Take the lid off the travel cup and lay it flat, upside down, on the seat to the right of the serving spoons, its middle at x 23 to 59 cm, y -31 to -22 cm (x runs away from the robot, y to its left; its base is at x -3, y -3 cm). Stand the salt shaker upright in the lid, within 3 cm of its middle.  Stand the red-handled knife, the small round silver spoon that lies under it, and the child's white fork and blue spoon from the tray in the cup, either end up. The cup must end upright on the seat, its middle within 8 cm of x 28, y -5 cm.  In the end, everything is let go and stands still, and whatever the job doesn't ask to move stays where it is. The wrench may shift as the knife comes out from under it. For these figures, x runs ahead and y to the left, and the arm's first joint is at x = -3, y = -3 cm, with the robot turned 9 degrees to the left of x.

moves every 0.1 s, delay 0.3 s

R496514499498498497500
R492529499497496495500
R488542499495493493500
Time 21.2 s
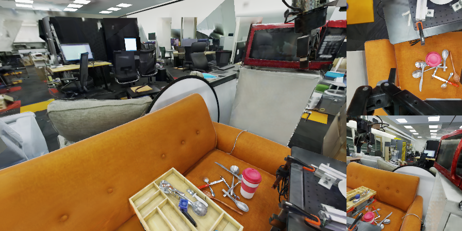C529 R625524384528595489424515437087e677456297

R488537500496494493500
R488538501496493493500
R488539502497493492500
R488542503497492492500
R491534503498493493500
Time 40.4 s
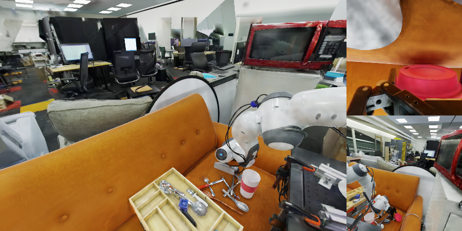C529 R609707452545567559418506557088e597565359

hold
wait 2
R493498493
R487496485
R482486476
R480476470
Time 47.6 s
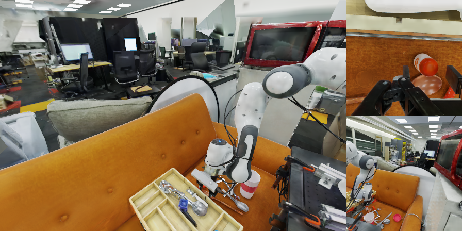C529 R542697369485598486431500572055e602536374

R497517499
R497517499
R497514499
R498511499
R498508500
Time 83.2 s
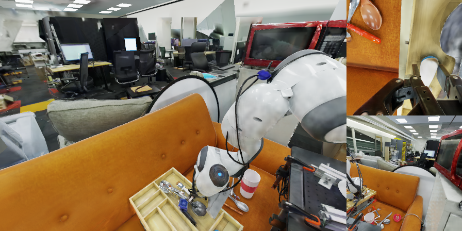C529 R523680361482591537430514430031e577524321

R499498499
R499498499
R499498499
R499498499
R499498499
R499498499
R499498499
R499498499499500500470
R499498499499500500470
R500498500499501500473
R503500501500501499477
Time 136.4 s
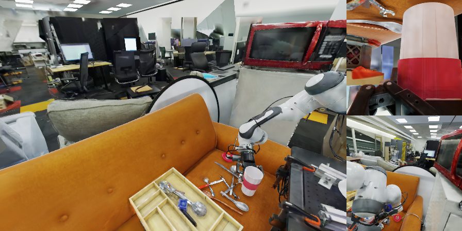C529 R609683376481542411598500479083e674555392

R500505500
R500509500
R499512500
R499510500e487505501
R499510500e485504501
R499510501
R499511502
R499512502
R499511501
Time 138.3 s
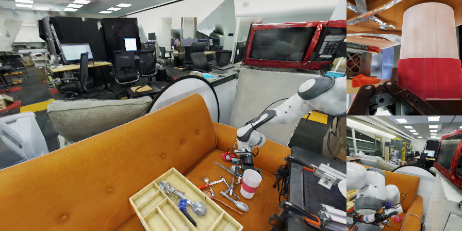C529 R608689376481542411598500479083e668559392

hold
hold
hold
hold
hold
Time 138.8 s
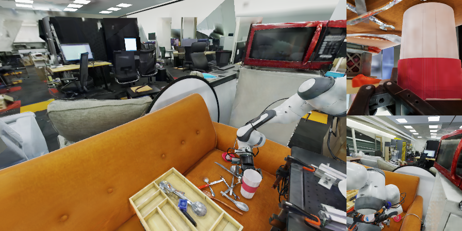C529 R609689376481542411598500479083e668559392

hold
R500500498500500500514
R500500499500500500505
R500500499500500500505
hold
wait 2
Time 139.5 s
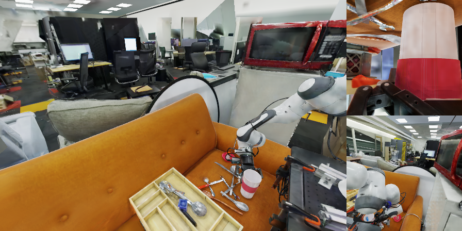C529 R609689376481542411598500479088e668558392

hold
hold
hold
hold
R502496508
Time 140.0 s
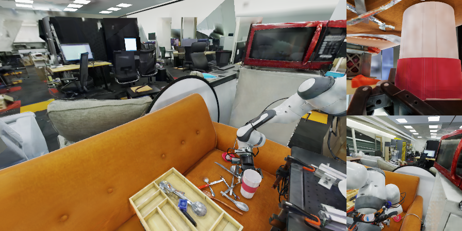C529 R609689376481542411598500479088e668558392

R503492516
R505488524
R506485529
R507474538
R507465545
R498465543501503497500
R489468539505507494500
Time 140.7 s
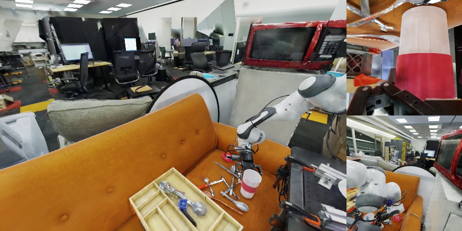C529 R611686383481544412598500479088e668555393

R479474528509510490500
R472480518511513487500e498454507
R468483511513515485500e496451506
R468484507514515484500
R470486505515515483500
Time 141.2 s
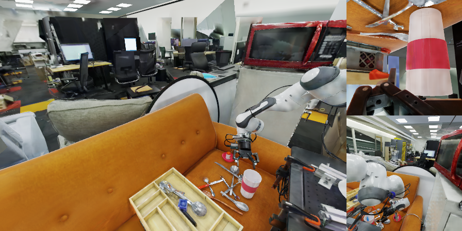C529 R607677399478554419596496471088e667546395

R470488503515515483500
R469491500515515483460
R468495497515515482460
R466500494515515482460
R463503492515515482460
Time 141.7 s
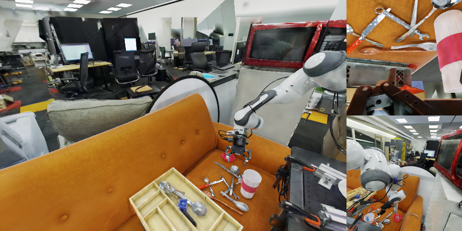C529 R592675402475574438585487449079e661530396

R461506490516515483464
R459507490516515483474
R458508490516515483483
R457508490516516483493
R456509491517516483500
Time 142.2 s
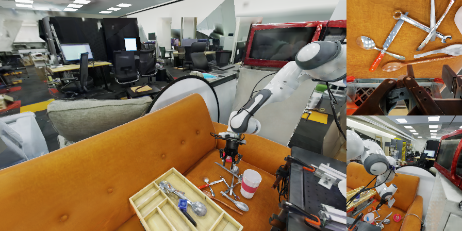C529 R580677400480588457573484434035e645522394

R456509490517516484500
R456513490517516484500
R456516490517516484500
R458522493516516485500
R462526495514514487500
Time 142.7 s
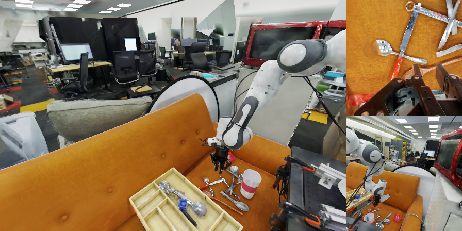C529 R565681395494598479556486418028e616519382

R467529496512512490500
R476533496508511491500
R484534497506509492500
R489533497504508493500
R491530497503507493500
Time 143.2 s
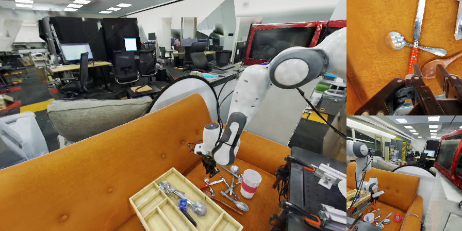C529 R551684393506600499542496409028e593521362

R492527495502506494500
R492525494502506494500
R492524492502505495500
R493524491501505494500
R495523491501505495500
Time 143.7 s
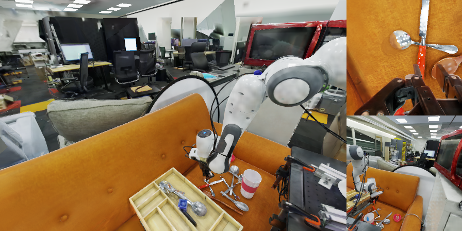C529 R548689394511599504536500407028e587527355

R497521492500504496500
R499519493499503496500
R501518493499503496500
R502517493498503497500
R502516493498503497500
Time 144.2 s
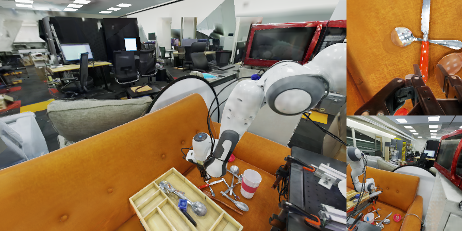C529 R545691393514599507534502406028e585531351

R500515493499502498500
R498511495
R496506496
R496501498
R498498499
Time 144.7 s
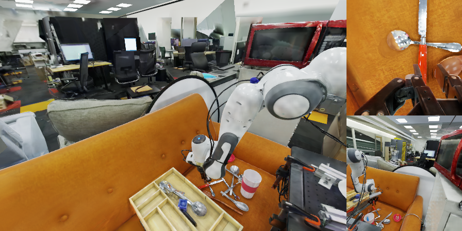C529 R547695392517598506532500405028e585534351

R499496500
R501497500
R502497500
R502497499
R502497499
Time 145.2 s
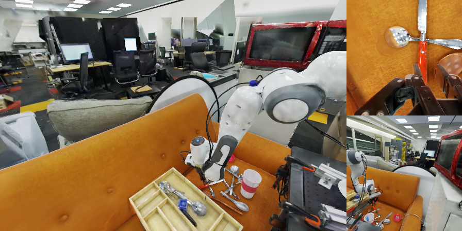C529 R545696392517598506532500405028e585536350

R502497499
R502497499
R502497499
R504508500
R506517500
R507524500
R506529501
R503529502
R499528504
R496523505501498502500
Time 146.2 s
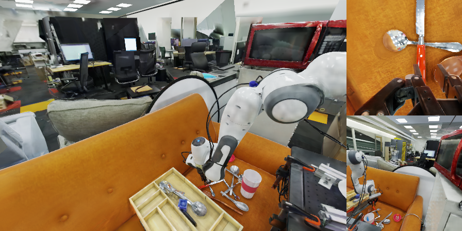C529 R548699391518598505531499405028e585537351

R494521505501498502500
R494520505501498502500
R494520505501498502500
R496521505501498502500
R496520505501498502500
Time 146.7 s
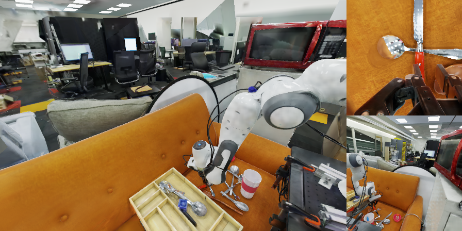C529 R550704391518598504531498405028e586542351

R496517504
R495514504501498502500
R494511504501498502500
R494510504501498502500
R494510504501498502500
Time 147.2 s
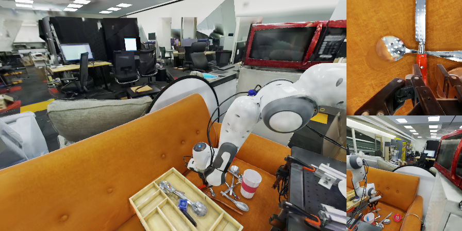C529 R550707391518598504530499405028e586545352

R496510503
R497508502
R498505502
R498502502
R499499502
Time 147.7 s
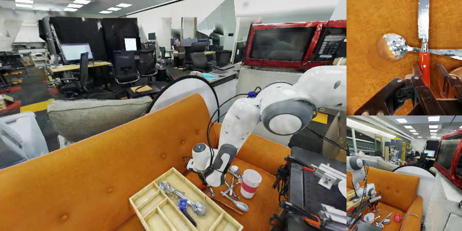C529 R549709392517598505531499405028e586547352

R499498501
R500497500
R501498499
R501498499
R502498499
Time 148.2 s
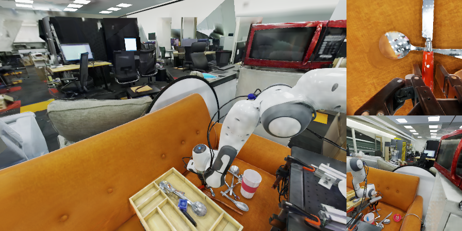C529 R548710392516599506532500405028e587549352

R502498499
R502498499
R502498499
R502498499500500499472
R502498499500500499472
R502498499500500499476
R502498499500500499484
R502498499500500499484
R502498499500500499484
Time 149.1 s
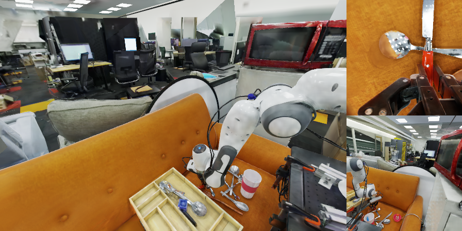C529 R548710392516599506532500405016e587549352

R501498499
R501498499
R500498500
hold
R499486500497500507490
R499475500495500515490
R499465500492500522490
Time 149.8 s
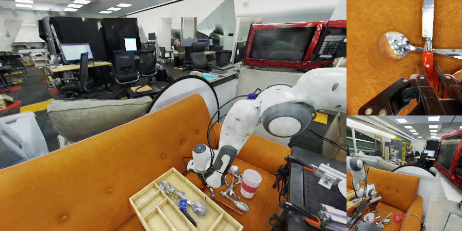C529 R549709392516598506532500405016e588547353

R503458501490500525490
R507455503489500526490
R508454504490500526490
R510456504491500527490
R511459504491501527490
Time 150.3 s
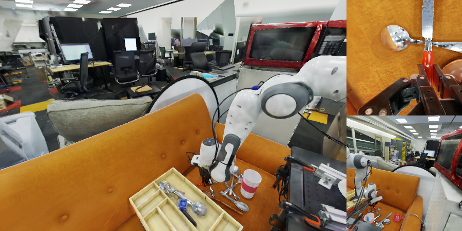C529 R548701392494600498533500406016e596539366

R513463505492501527490
R514466507492501527490
R515470510492502527490
R515474511492503528490
R515479512492504529490
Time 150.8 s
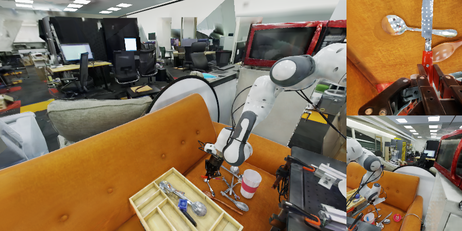C529 R552685392465592484535497406016e626533388

R515482512492504529490
R516478511492502527490
R516473509492501525490
R518459503493496519490
R520448498495492514490
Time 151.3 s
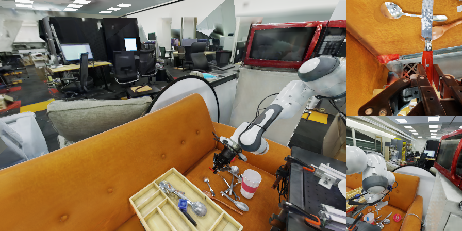C529 R561673394437573473537498407016e671542394

R523440492496488510490
R529437489497485507490
R538438487497482505490
R545439487497480504490e535451481
R551444487496479504490e532454480
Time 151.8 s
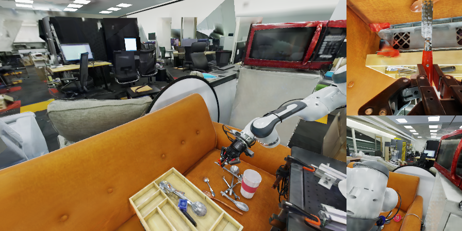C529 R567655390429559461547498412016e696543386

R553448488496479505490
R550458490496480506490
R546466492495481507490
R534476498496486506490
R530483501496487507490
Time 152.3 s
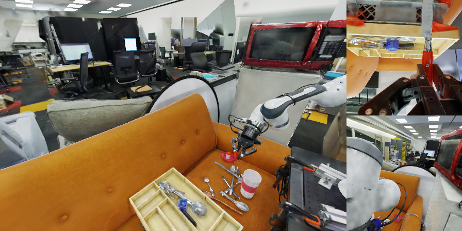C529 R585634381442553438572497430016e708531380

R527487504496488507490
R525489507496489507490
R517492512497493506490
R514493514497495506490
R512495514497496506490
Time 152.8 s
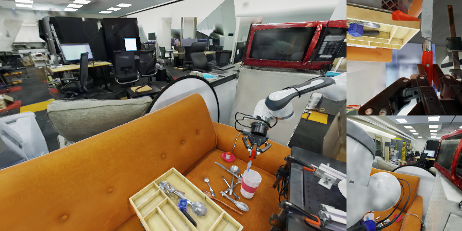C529 R598628374456547424586498449016e712526376

R511496514497496506490
R509496515497497505490
R507497516498498505490
R506498516498498505490
R506498515498498505490
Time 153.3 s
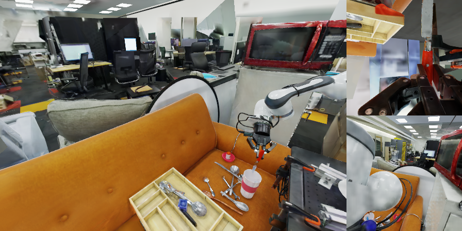C529 R605627372463544418591499458016e712525376

R506499515498498505490
R503500516498499504490
R499501517499501504490
R497501517499502503490
R496501517499502503490
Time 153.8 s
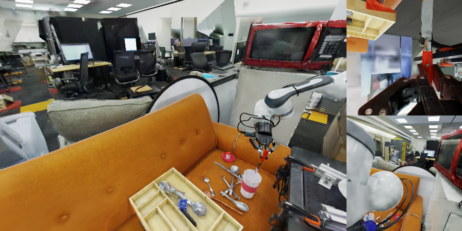C529 R609626372467542415593501464016e712525376

R496501517499502503490
R496501517499502503490
R495501515499502503490
R496501510499502502490
R497501505
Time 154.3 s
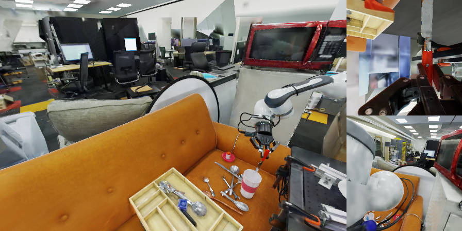C529 R609626373467542415593502464016e711525377

R499502500
R500501498
R500501498
hold
hold
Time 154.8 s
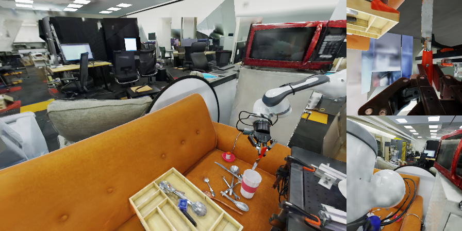C529 R608626376465541416593503463016e710526378

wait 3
R500514500
R500529500
R500542500
R498552500
R496558501
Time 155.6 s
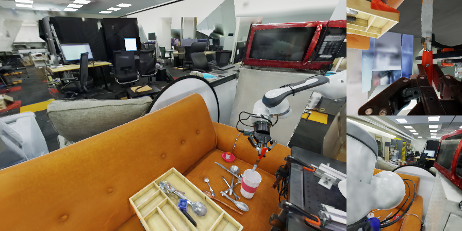C529 R608628376464540415593503462016e709528379

R494558502e476527517
R494555503503499499490e474523517
R495549503503499499490
R496540504503499499490
R496531505
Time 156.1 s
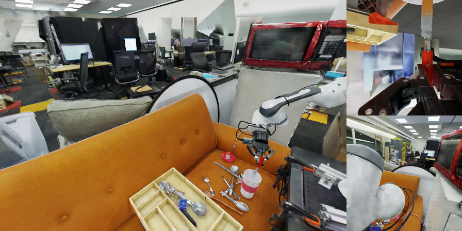C529 R609645375463538415592503461016e706536381

R496527504e480505511
R497523503e480501511
R497521502
R497518502
R497516503
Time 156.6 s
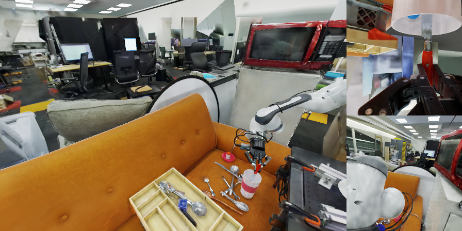C529 R609656375463538415592503461016e700542385

R497515502e483497509
R496515502e482497510
R497514501
R498510501
R498507501
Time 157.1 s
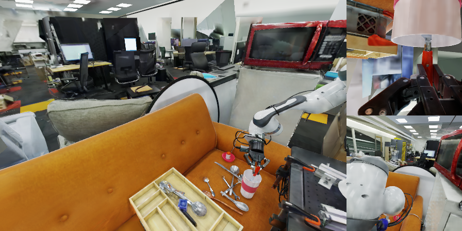C529 R608660375463538415592503461016e697542387

R499505501
R499504501
R499504501
R500503500
hold
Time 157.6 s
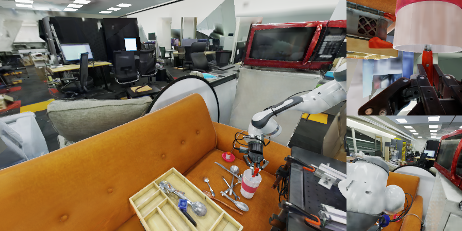C529 R608662376463538415592503462016e694543388

hold
R502498500
R502498500
R501498499
R500499498
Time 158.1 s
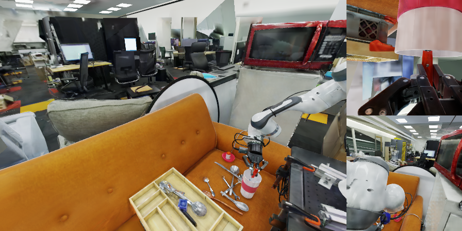C529 R608663376464540416592503462016e693542388

R500499497
R499499497
R499499498
hold
hold
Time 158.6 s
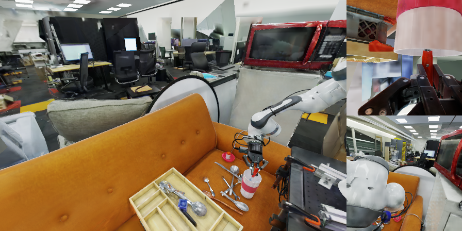C529 R608663376465540416593502462016e693541389

hold
hold
R500499501500500500514
R500499501500500500511
R500499500500500500511
hold
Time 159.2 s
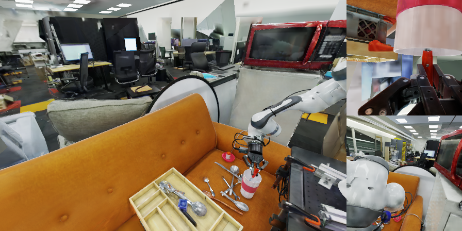C529 R608663375465540416593503462016e693541389

hold
hold
hold
hold
hold
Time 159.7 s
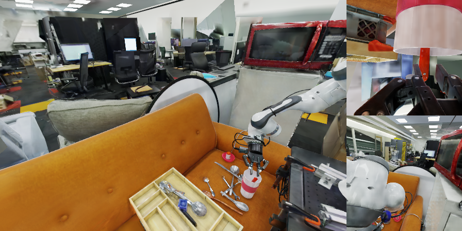C529 R608662375465540416593503463027e693541389

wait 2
R504490511
R509479522
R511468534501500500500
R513461541501499500500
R506457549506496499500e490464505
R498457553510494498500e482460507
R484468547514491497500
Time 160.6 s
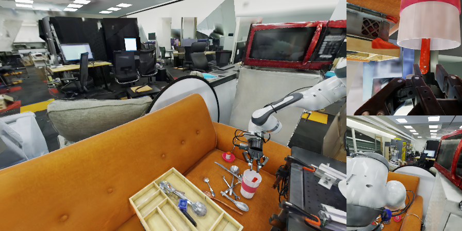C529 R610656383463542417592504462027e694536389

R474481539517489496500
R466500525518488495500
R461518516519488495500
R465525508517490495500
R465529504517491495500
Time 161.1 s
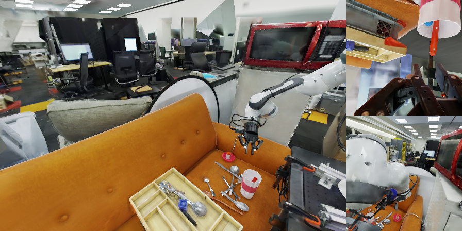C529 R604644399469556423594510468027e689526390

R467531505518492495500
R472529505517493495500
R471531503518493495500
R470533501519493495500
R475530500517494495500
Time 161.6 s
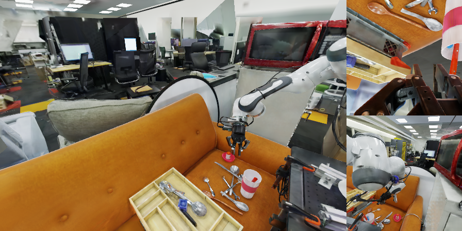C529 R588652401478572434597513482027e676523394

R475531495518493494500
R475532493520492494500
R480528494518493494500
R480529490519493495500
R480530488520493495500
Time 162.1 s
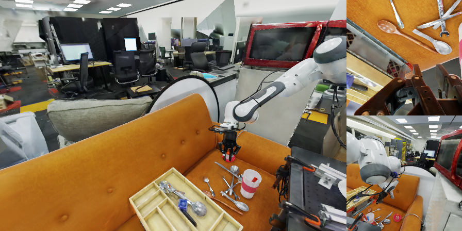C529 R577662399485584448599513492027e664524396

R484527489518494495500
R483528484519493495500
R481529483520493495500
R483526485518494496500
R483529484518493496500
